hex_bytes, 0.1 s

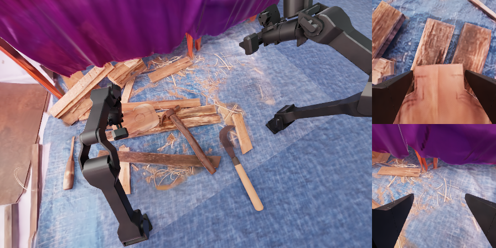R 266 396 534, -42 65 63, 82 -2 57, 86. L -350 637 225, -35 91 -21, -48 2 88, 85. Camera 666, 0 93 36, 100 0 0

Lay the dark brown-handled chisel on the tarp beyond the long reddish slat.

8008008008008008000018028088027F37FB7F4000
